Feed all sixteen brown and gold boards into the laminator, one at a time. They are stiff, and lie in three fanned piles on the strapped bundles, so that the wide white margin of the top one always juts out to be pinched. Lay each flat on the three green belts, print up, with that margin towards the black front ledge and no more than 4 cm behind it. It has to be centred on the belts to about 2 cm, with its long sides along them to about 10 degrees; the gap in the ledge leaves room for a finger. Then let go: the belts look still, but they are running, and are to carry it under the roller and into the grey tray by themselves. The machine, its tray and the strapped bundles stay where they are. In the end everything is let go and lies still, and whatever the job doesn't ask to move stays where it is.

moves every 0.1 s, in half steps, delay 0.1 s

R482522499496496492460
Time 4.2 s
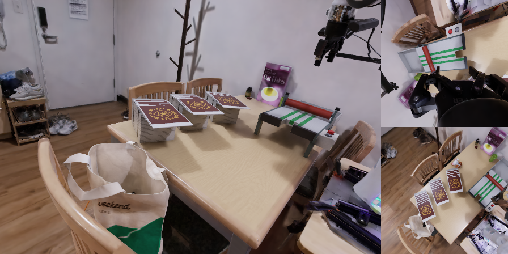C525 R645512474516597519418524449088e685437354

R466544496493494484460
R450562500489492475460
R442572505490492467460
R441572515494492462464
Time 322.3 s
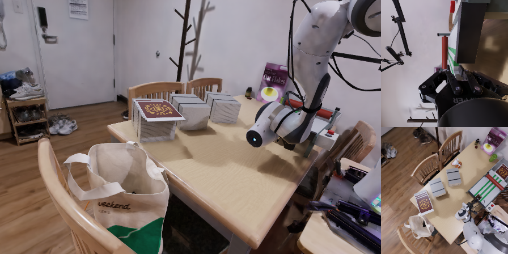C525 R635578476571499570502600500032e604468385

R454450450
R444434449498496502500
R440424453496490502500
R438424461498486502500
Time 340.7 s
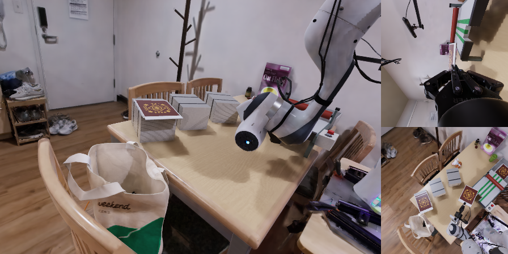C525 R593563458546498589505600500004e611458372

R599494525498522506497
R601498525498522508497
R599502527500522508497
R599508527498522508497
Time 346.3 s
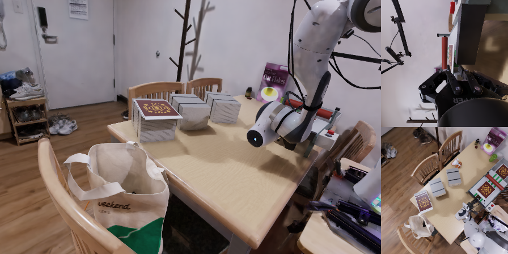C525 R636579476571500570501600499031e605467389

hold
hold
hold
hold
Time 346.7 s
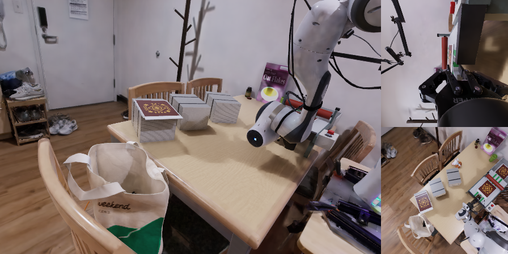C525 R636579476571500570501600499031e605467389

hold
hold
hold
hold
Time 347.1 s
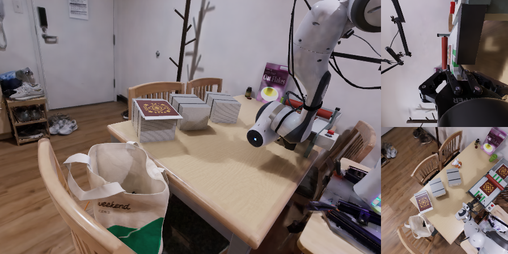C525 R636579476571500570501600499031e605467389

hold
hold
hold
hold
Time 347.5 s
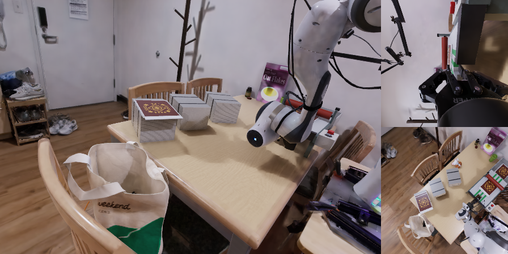C525 R636579476571500570501600499031e605467389

hold
hold
hold
hold
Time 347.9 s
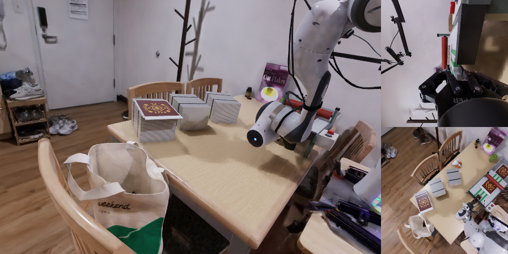C525 R636579476571500570501600499031e605467389

hold
hold
hold
hold
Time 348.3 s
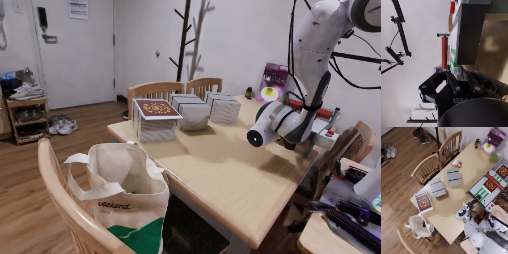C525 R636579476571500570501600499031e605467389

hold
hold
hold
hold
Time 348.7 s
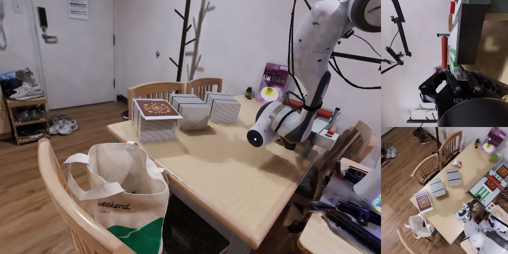C525 R636579476571500570501600499031e605467389

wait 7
R489494489
R479486479
R464468464
R454452452
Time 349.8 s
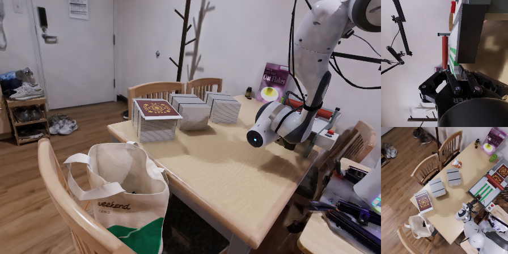C525 R633577475570498571502600501031e606466387

R447444445498500502500
R443442445496496500500
R436446449496492500500
R434452453496488498500
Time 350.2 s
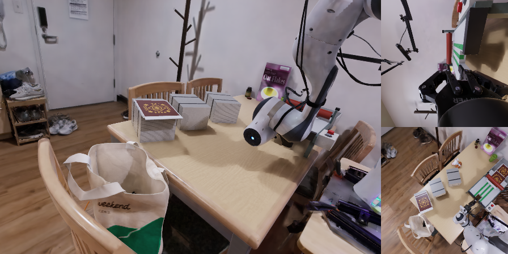C525 R624570470567497575501600503031e608462383

R430460459496486498500
R426464464496484498500
R421470470496482498500
R415472474496480498500
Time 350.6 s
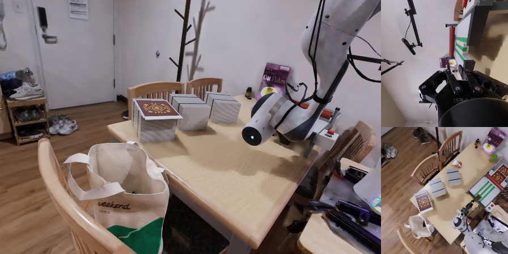C525 R612564463558497581500600504031e612457377

R411476476496480498500
R407478475496480498500
R403482475496482498500
R401486475494482498500
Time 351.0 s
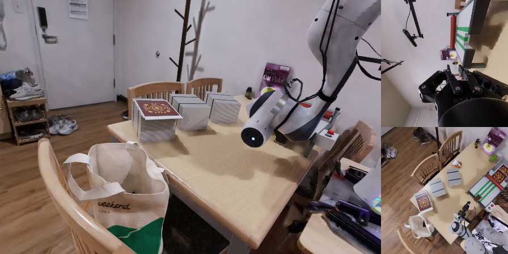C525 R599561459548498588499600504031e613456373

R401490475494482498500
R401492475494482498500
R403496475496482498500
R403498473496482496500
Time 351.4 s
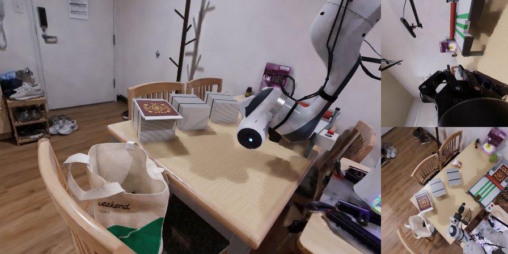C525 R586559456540499592497600502031e613455371

R401504473496482496500
R401508473494482496500
R399514473494480496500
R399520473494480496500
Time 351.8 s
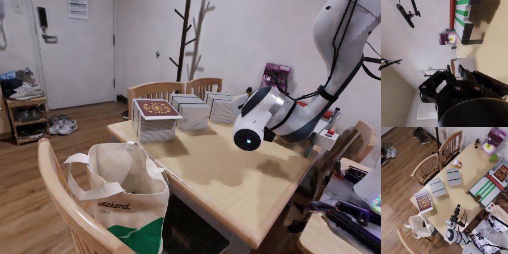C525 R571558450528500596495600501031e613456368

R397526473494480496500
R397532473494480496500
R397534473492480494500
R395536471492478494500e468534496
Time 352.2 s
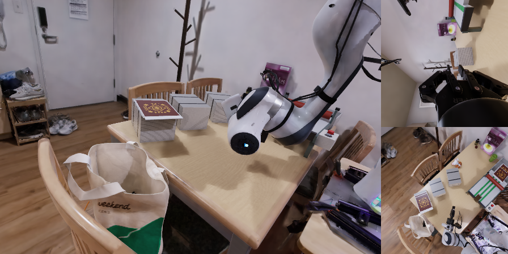C525 R558558445517501599495600500031e612458366

R395538471494478494500
R397540471494478494500
R399544473492480492500
R399544475492480492500
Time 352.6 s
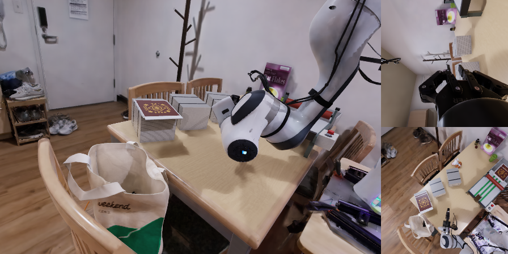C525 R544560439505502600495600498031e609460364

R399544473494480492500
R397544471494478492500
R397546469496478492500
R398546467496476492500
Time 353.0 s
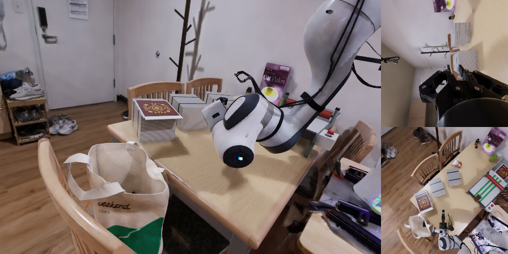C525 R530563435493503600496600497031e607464363

R399548467498476490500
R400548465500476490500
R399550467500476490500
R398550467502474492500
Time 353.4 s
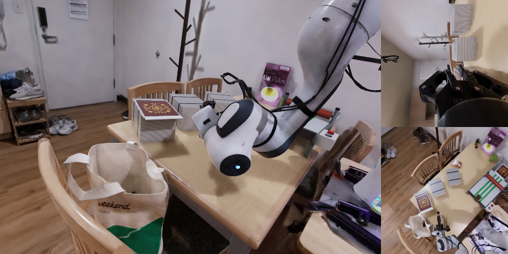C525 R517566429480502598497600497031e604469361

R397552469502474492500
R401552471504476492500
R425546482502482492500
R432546489502486494500
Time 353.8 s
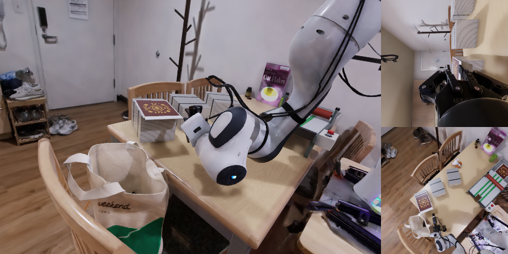C525 R506569424468500595498600499031e601473360

R436544495502488494500
R438544497502490494500
R444542501500492494500
R452542508500494492500
